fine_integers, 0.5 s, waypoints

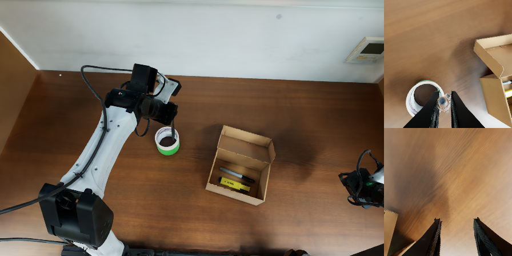R 264 -455 125, 46 -1 -89, -72 -58 -37, 35. L 435 110 219, 39 -41 -83, -45 -87 22, 12. Camera 69 33 848, 45 2 -89, 5 -100 0
26379,-45484,12538,-25476,13104,-6350,3464,43543,11001,21883,26612,-5665,6881,1228

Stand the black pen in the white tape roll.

25306,-52673,10253,-24617,17689,-5513,3512,45787,12840,20415,27432,-6075,7658,822
